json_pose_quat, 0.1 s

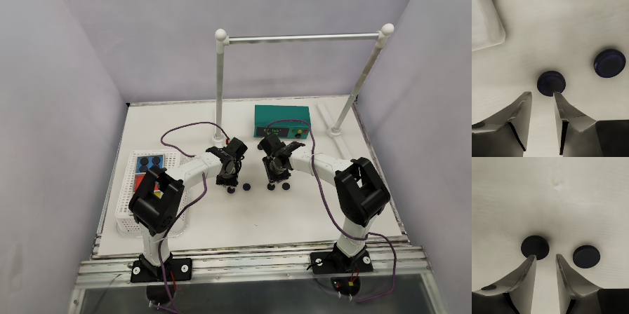R 305 -111 38, 27 6 -96, 20 -98 0, 22. L 297 70 40, 27 -8 -96, -20 -98 2, 21. Camera -112 48 926, 52 -1 -86, -4 -100 -1
{"right": {"position": [0.305, -0.111, 0.038], "rotation": [0.017, -0.985, -0.102, -0.138], "gripper": 0.022}, "left": {"position": [0.297, 0.070, 0.040], "rotation": [0.026, 0.985, -0.098, 0.142], "gripper": 0.021}}

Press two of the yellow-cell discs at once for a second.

{"right": {"position": [0.305, -0.110, 0.034], "rotation": [0.015, -0.986, -0.102, -0.132], "gripper": 0.021}, "left": {"position": [0.296, 0.073, 0.033], "rotation": [0.020, 0.986, -0.099, 0.134]}}
